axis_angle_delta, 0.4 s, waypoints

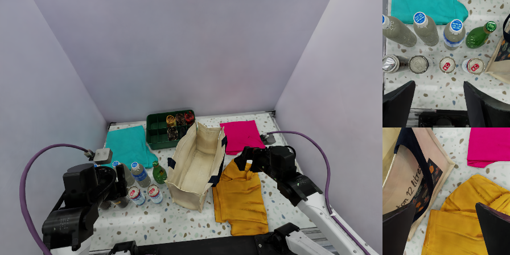R 300 -197 231, 83 29 -48, 14 -94 -32, 85. L 209 314 306, 74 4 -67, 5 -100 -1, 69. Camera -42 51 901, 62 -4 -78, -9 -100 -2

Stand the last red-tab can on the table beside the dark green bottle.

right position: 0.0 0.0 0.0
left position: -0.7 -0.6 0.0; rotation: -0.19 0.58 -0.79 2.9; gripper: 6.9
